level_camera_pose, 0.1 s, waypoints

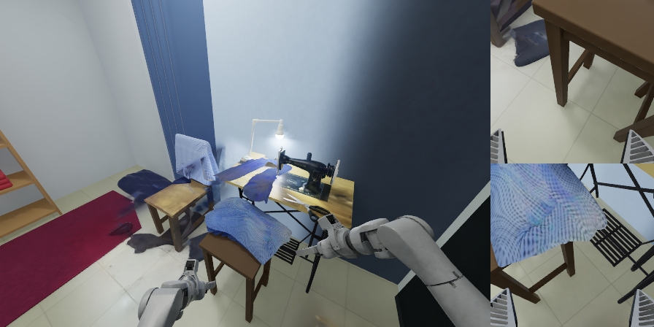R 278 665 443, -22 86 47, 93 4 36, 119. L -199 849 392, 1 86 51, 100 -1 1, 119. Base. Camera 659, 0 50 87, 100 0 0
R570666361478586547593504536119 L450712348501586551600499501119 B500500500

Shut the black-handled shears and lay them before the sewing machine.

R585651378471587541584502554119 B499501500
